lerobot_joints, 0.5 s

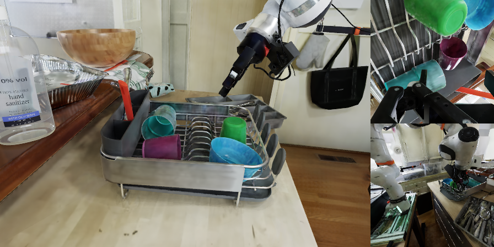R joints 1 1 -13 -132 61 128 -64, 562 21 200, 32 63 -70, -27 77 57, 74. Camera 422 630 405, 33 -83 -44, -92 -39 4
{"j1.pos": 1.2, "j2.pos": 0.6, "j3.pos": -13.1, "j4.pos": -132.1, "j5.pos": 61.0, "j6.pos": 128.2, "j7.pos": -63.8, "grip.pos": 87}

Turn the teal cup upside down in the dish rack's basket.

{"j1.pos": 1.7, "j2.pos": 20.8, "j3.pos": -13.6, "j4.pos": -107.5, "j5.pos": 58.3, "j6.pos": 122.3, "j7.pos": -0.9, "grip.pos": 94}
